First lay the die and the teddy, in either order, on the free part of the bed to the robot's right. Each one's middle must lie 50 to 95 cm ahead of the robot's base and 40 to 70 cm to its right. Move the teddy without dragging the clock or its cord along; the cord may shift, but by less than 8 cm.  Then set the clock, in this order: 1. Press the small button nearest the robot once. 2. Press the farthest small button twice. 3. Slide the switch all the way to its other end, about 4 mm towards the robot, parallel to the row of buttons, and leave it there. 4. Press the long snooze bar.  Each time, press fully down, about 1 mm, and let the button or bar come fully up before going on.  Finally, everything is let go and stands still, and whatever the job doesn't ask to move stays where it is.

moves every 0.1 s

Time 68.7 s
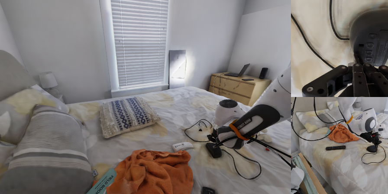C522 R613645395520595526402519507000e607509291

R498500496
R498500496
R498500496
R498500496
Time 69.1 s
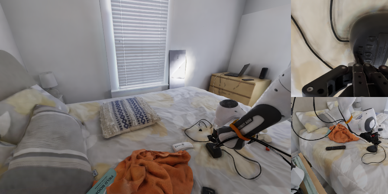C522 R612645394520595525402519507000e607508291

R499501496
R499501497
R499501498
R499502498
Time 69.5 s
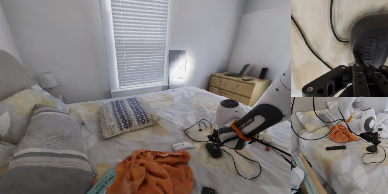C522 R612644393520595525402519506000e607508290

R499502499
R500502499
R500502499
R500502499
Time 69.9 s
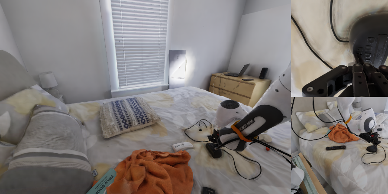C522 R612644393520594527402519506000e607508290

R500502499
R500502499
R500502499
R500502499
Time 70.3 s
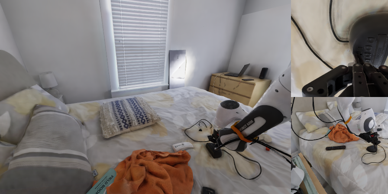C522 R612644393520594527402519507000e606507290

R500502499
R500502499
R500498500
R500493501
R500488502
R500483502
R499482502
R499480503
R495482503
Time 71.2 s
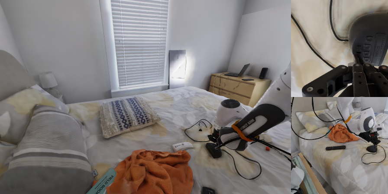C522 R612642392520594527402519507000e606506289

R492484503
R488487502
R486489502
R487490502
